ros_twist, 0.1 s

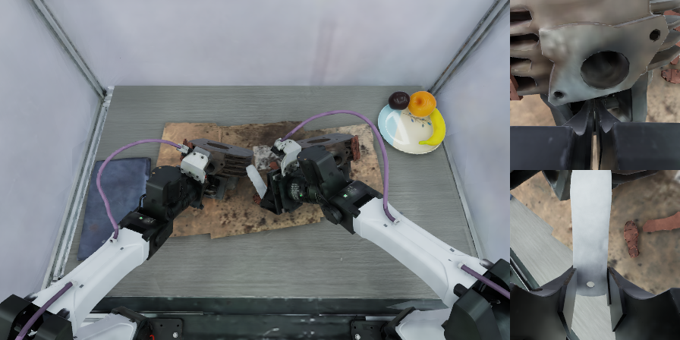R 300 -3 144, 33 70 -63, 58 -68 -45, 32. L 358 160 114, 76 -39 -52, -45 -89 0, 0. Camera 38 21 842, 44 1 -90, 1 -100 -1

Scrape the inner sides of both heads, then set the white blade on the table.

right_twist: {linear: {x: 0.000, y: 0.000, z: 0.000}, angular: {x: 0.00, y: 0.00, z: 0.00}}
right_gripper: {position: 0.000}
left_twist: {linear: {x: -0.002, y: 0.000, z: -0.004}, angular: {x: 0.00, y: 0.00, z: 0.00}}
left_gripper: {position: 0.000}
